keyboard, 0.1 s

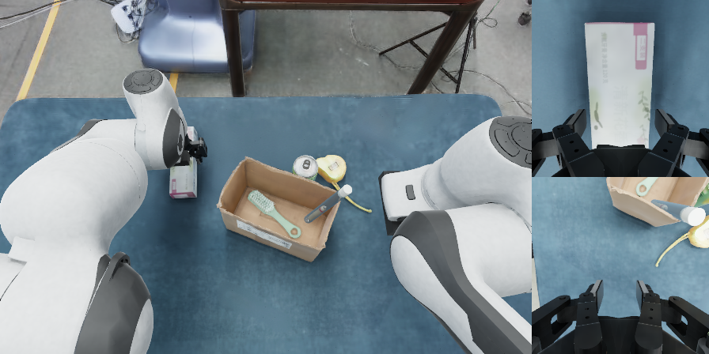R 254 629 164, -1 100 0, -2 0 100, 38. L -210 841 397, 1 100 -1, -100 0 -7, 76. Camera 873, 1 92 39, 100 -1 0

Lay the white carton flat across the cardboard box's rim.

R> x1
